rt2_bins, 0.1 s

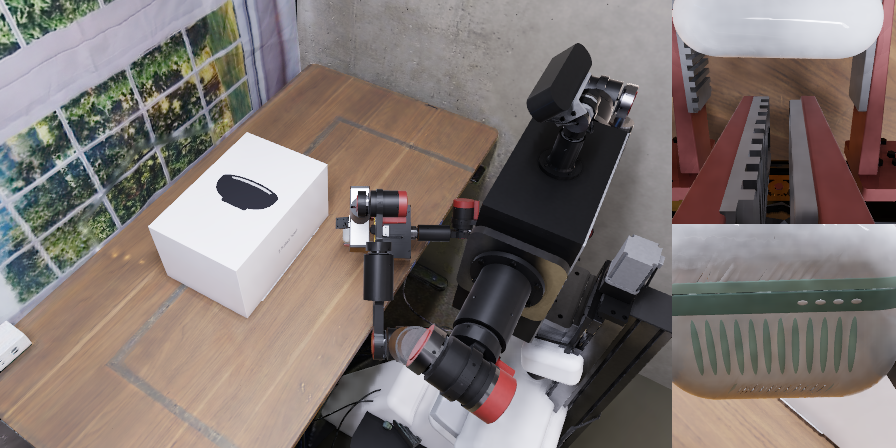R 418 -41 79, 86 50 0, 44 -75 50, 60. L 387 -31 121, 25 -44 -87, 44 -75 50, 5. Camera -28 759 1190, 34 -55 -76, -85 -52 0

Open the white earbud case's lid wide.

0 128 128 128 128 128 128 185 128 128 127 128 128 128 240
